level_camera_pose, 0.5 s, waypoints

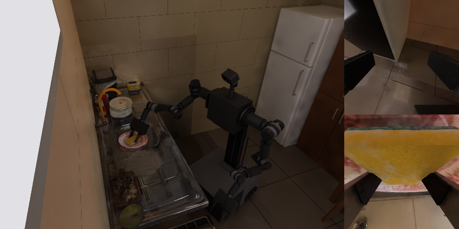R -310 1174 1370, -43 76 -49, 72 -3 -69, 65. L 304 1461 900, -58 68 -45, -61 0 79, 86. Base. Head -12 30. Camera 1175, 0 56 83, 100 0 0
R422794592457576451572497431065 L576865475442568455439500579086 B500500500 E500500

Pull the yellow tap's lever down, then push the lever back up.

R422794592457576451572497431086
